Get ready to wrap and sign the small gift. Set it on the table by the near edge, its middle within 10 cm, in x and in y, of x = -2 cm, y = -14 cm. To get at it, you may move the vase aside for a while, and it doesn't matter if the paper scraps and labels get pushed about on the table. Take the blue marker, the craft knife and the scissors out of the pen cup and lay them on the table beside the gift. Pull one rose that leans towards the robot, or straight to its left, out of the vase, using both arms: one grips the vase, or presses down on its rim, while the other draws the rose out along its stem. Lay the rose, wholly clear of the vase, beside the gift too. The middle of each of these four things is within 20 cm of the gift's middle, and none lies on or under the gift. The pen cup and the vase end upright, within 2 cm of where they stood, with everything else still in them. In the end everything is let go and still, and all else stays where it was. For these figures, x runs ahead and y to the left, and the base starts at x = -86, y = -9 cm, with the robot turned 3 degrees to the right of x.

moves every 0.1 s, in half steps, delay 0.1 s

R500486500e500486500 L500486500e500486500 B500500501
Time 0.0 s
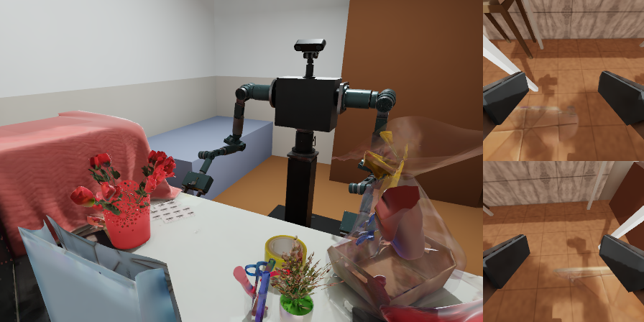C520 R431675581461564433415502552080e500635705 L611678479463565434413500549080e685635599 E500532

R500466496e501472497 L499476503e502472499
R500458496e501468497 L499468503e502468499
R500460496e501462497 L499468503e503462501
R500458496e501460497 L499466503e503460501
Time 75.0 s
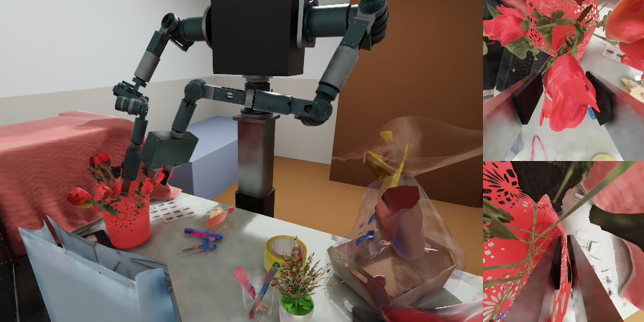C520 R402607470471594484467506594005e394542561 L440585441457590504551521584045e555533448 E500558

L500498500500500500490
L500500500500500500490
L500500500500500500490
L500498500500500500490
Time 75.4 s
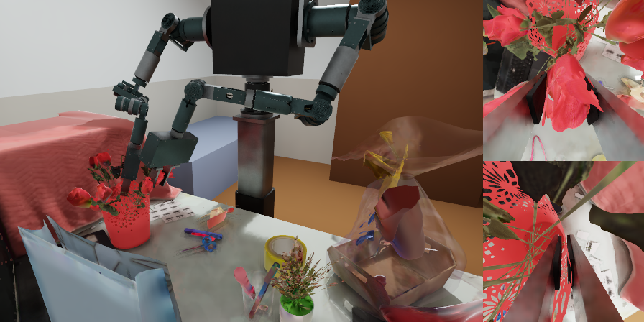C520 R402607470471594484467506594005e394542561 L440585441457590504551521584030e555533448 E500558

L500498500500500500490
L500500500500500500490
L500500500500500500490
L500500500500500500490
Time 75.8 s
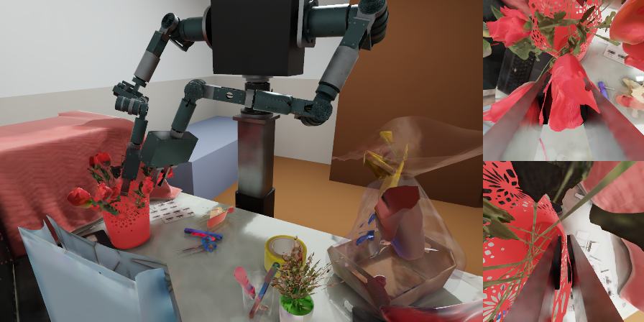C520 R402607470471594484466506594005e394542561 L439584440456590503550522584020e555533448 E500558

L500500500500502500491
L501500502500502500491
L501500502500502500495
L501500502500502500495
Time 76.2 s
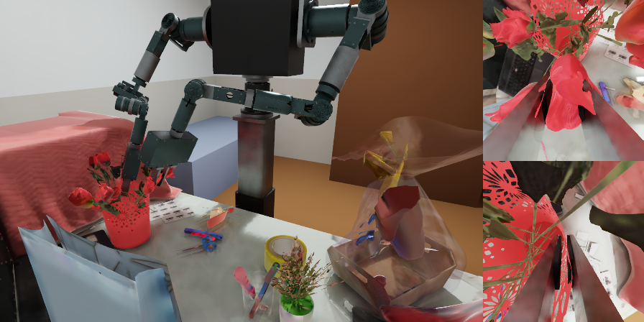C520 R402607470471594484465505594005e394542561 L439584440456590503550522584017e555533448 E500558

L501500502499502498495
L501500502500500500505
hold
hold
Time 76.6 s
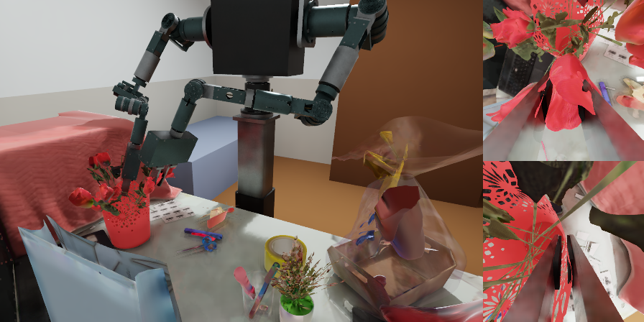C520 R402607470471594484465505594005e394542561 L439584440456590503549522584017e555533448 E500558

hold
hold
L508490498
L515480494
L520472491
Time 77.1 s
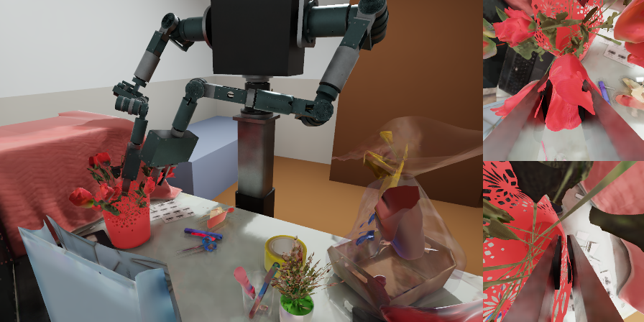C520 R402607469471594484465505594005e394542561 L440583439456590503549522584017e556533447 E500558

L522470487
L523466484
L525464483
L532452479
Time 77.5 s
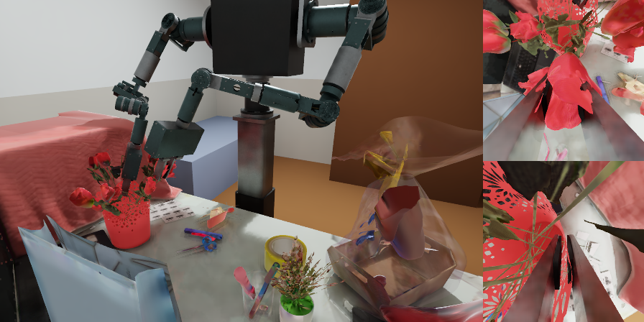C520 R402607469471594484465506594005e394542561 L445576437456590503550521584017e559533444 E500558

L540440477
L542436473
L541438471
L540436469
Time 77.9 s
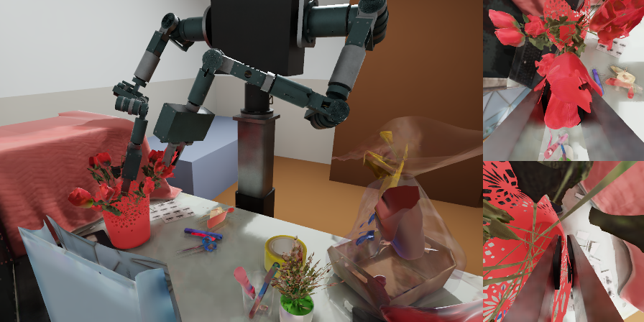C520 R402607469471594484466506594005e394542561 L454564433456590504551521584017e564532439 E500558

L543434470e524476462
L543434470e523474461
L543434467
L537442471
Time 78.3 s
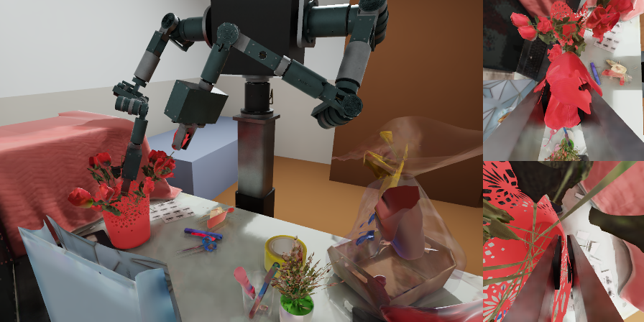C520 R402607469471594484467506594005e394542561 L463551427456590504551521584017e568528432 E500558

L534446475
L525462483
L513474487
L506488494
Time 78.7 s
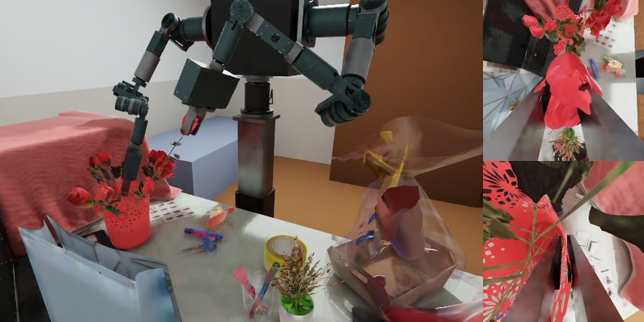C520 R402607469471594484467506594005e394542561 L470541422456590504551521584017e571525429 E500558

L501496497
hold
hold
L513508495503498498500
L526516489508496498500
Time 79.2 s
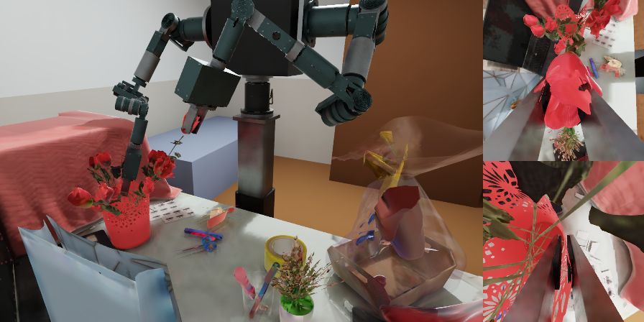C520 R402607469471594484467506594005e394542561 L471540422456590504550520584017e572525428 E500558

L552532478519492496500
L574548472526488494500
L575574477523478500500
L566592489518472508500
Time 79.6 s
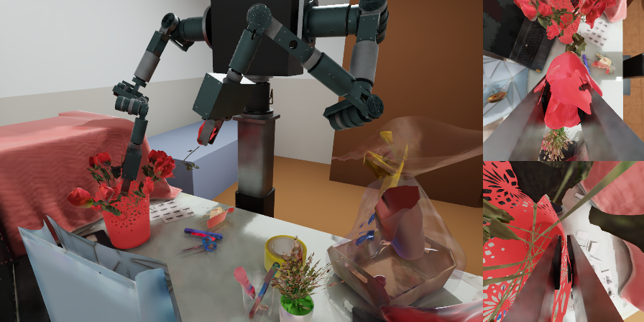C520 R402607470471594484467506594005e394542561 L482548417457589513544508589017e581530430 E500558

L557610506514470515500
L543616514507466519500
L543622521505464520500
L542622524505466520500
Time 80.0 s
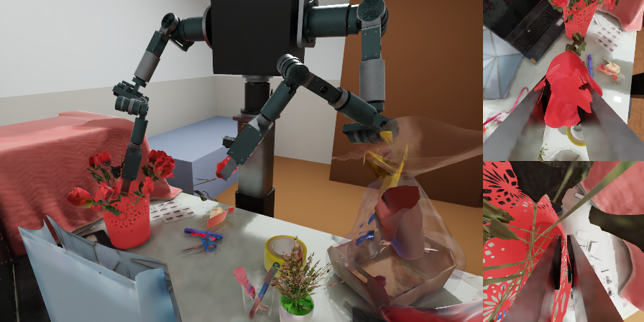C520 R402607470471594484467506594005e394542561 L492571417443582508521505598017e602546447 E500558

L544624527505464520500
L546622531506464522500
L551612547505460520500
L557606557501454521500
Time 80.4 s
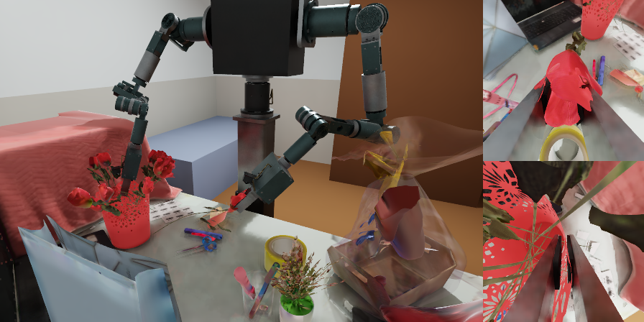C520 R402607470471594484467506594005e394542561 L501595421429570491492505600017e619556480 E500558

L564594576501452521500
L565578582498448520500
L567570590496448516500
L568564599496448516500
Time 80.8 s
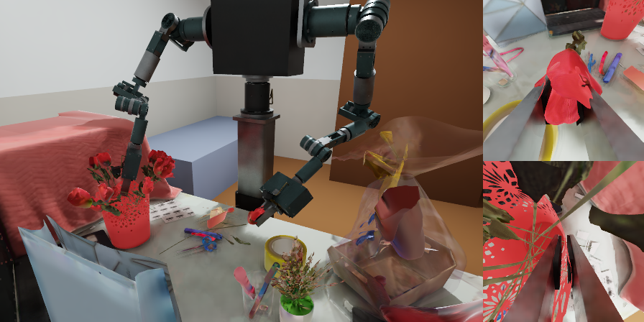C520 R402607470471594484467506594005e394542561 L513612434427556461455504589017e622551523 E500558

L557554589496454514500
L547552579499462510500
L535546567498468508500
L525544557497472506500
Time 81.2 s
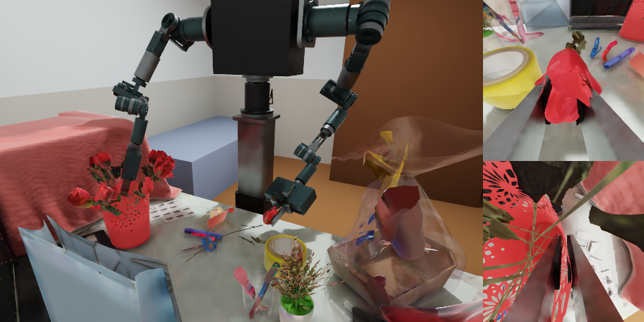C520 R402607470471594484467506594005e394542561 L524623451439547436428502570017e611537551 E500558

L518538545498478504500
L512534537499482503500
L505528520498490501500
L501524509
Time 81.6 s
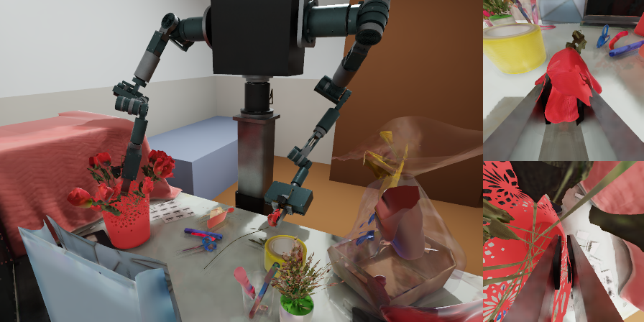C520 R402607470471594484467506594005e394542561 L528631460449544426418500557017e607535554 E500558

L498518501e519518477
L500516500e526520473
L497508499500500500540
L499502498500500500540
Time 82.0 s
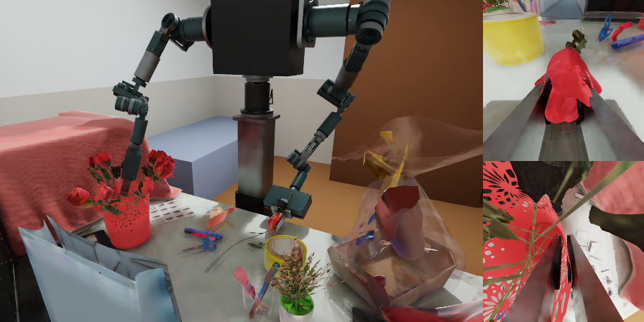C520 R402607470471594484467506594005e394542561 L528635460449544426418501557027e609538551 E500558

L500500500500500500523
hold
hold
hold
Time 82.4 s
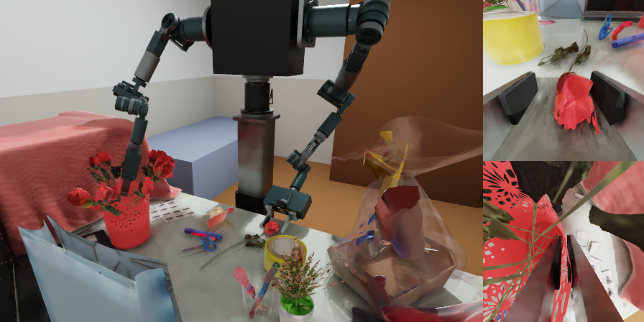C520 R402607470471594484467506594005e394542561 L528635460449544426418501557059e609538550 E500558

hold
hold
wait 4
R500498500500498500526 L505484504
R500498500500498500526 L507470508
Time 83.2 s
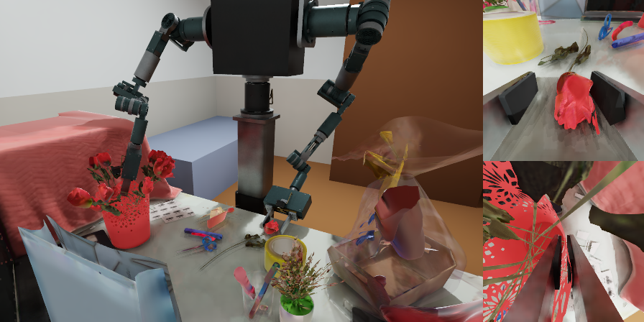C520 R402607469470594484468506594012e394542561 L528634460449544426418501557059e610538551 E500558

R506484503500498500511 L511454514e529474525
R510468506 L514442520e534464531
R519442509 L515430517
R526420513 L518428515
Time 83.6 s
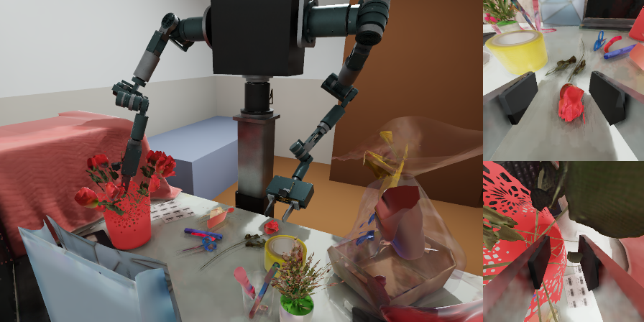C520 R403602470470594484468506594030e393541561 L530624463449543426418501557059e614532557 E500558

R529410513 L517430509
R530404515 L515438510
R530404515 L511456507e521472516
R529408513e512492472 L509474504e524486505
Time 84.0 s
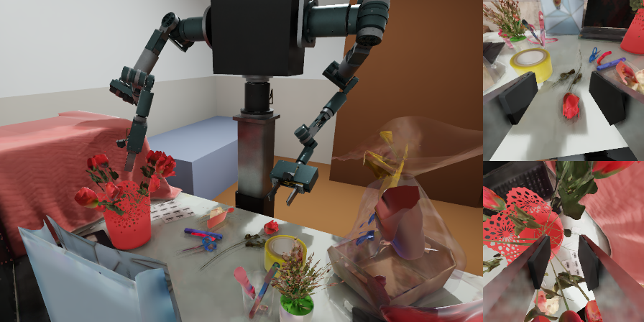C520 R408583474470594484468506595030e392539558 L533610465450544425417501556059e616522565 E500558

R527422510e514492473 L504488502
R523436507
R515456505
R511470503
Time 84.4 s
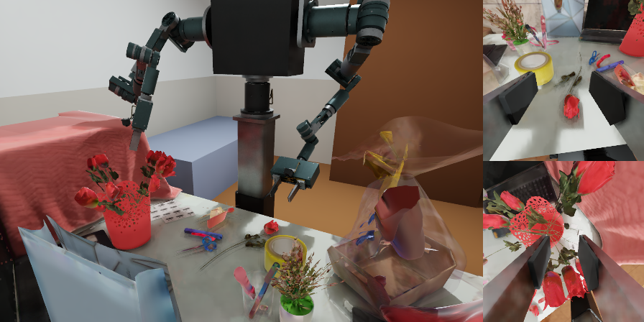C520 R413567477470594484468506595030e393537552 L534607465450543425417501556059e619520565 E500558

R505486501 Le512504493
R502496499 Le512504493
hold
hold
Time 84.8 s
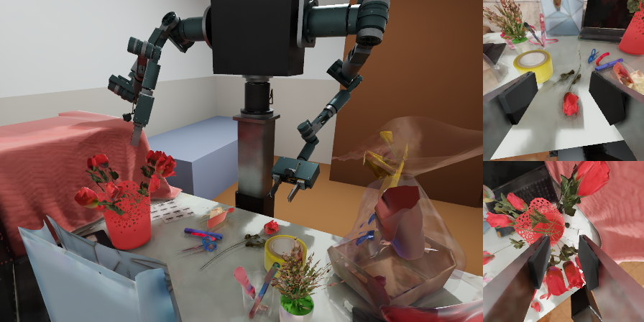C520 R414565477470594483468507594030e393536551 L534608466449544426418501557059e620521565 E500558

hold
hold
hold
hold
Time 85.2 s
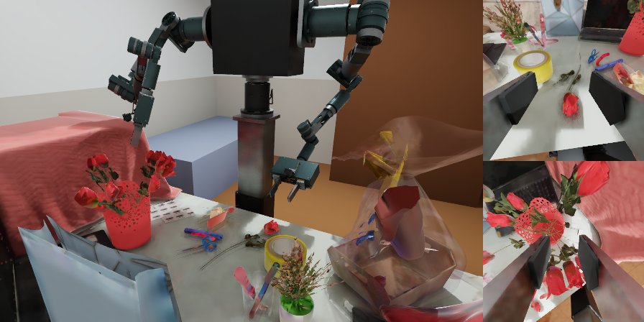C520 R414565477470594483468507594030e393536551 L534608466449544426418501557059e620521565 E500558

hold
hold
hold
hold
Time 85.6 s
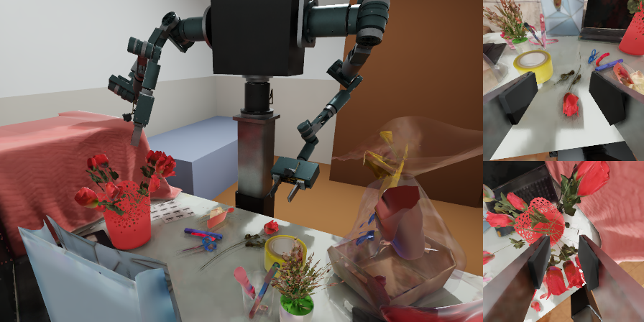C520 R414565477470594483468506594030e393536551 L534608466449544426418501557059e620521565 E500558

hold
hold
hold
hold
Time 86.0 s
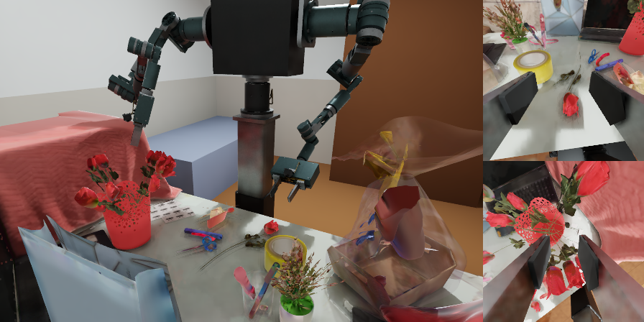C520 R414565477470594483468506594030e393536551 L534608466449544426418501557059e620521565 E500558

done
